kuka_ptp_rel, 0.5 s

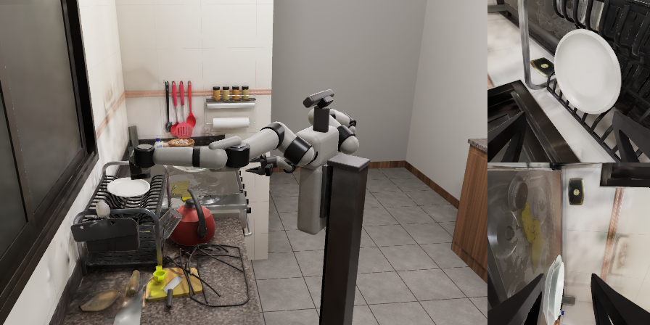R joints -27 77 -74 -147 -54 27 12, 403 -32 170, 76 63 -14, 10 11 99, 40. L joints -31 87 -11 -63 -3 -71 -38, 497 509 303, 67 -41 -62, -50 36 -79, 74. Torso joints 693. Base. Camera -713 1470 870, 57 -75 -34, -80 -60 0

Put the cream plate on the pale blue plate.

R: GRIP(39.5)
L: PTP_REL {A1 3.48, A2 -5.79, A3 3.35, A4 0.27, A5 -9.45, A6 5.03, A7 3.64}
L: GRIP(84.1)
